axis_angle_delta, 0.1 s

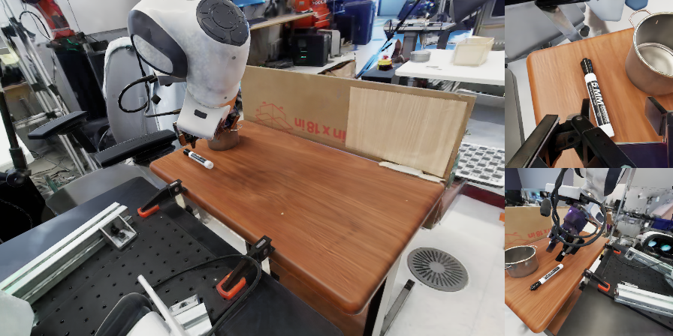R 462 185 71, 17 64 -75, 97 -23 2, 60. Camera 168 -351 356, 53 66 -54, 73 -67 -11

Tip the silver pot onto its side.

position: 0.1 0.4 1.1; rotation: 0.06 -0.02 -1.00 14.9; gripper: 8.5
